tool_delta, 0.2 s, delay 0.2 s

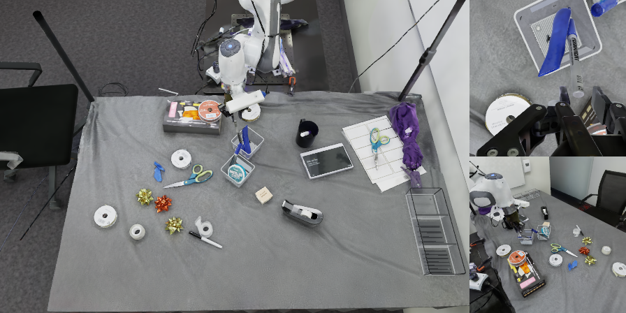R 12 1229 801, 7 99 -13, -92 1 -40, 31. Camera 1392, 0 89 45, 100 0 0

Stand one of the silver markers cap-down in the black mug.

R498505537499499497499
